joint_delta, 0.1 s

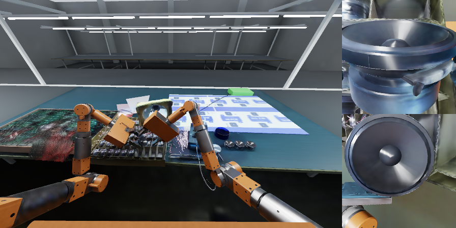R joints 152 -111 -100 -66 41 104 44, 468 129 173, 1 71 -71, -1 -71 -71, 84. L joints -128 -92 96 -111 -61 123 38, 470 175 152, -1 -71 -71, -100 2 -1, 59. Torso joints 33. Base. Camera 54 0 612, 83 0 -56, 0 -100 0

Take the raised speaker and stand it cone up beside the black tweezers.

R500498496511497487497499 L500500500500500500500459 B500500500
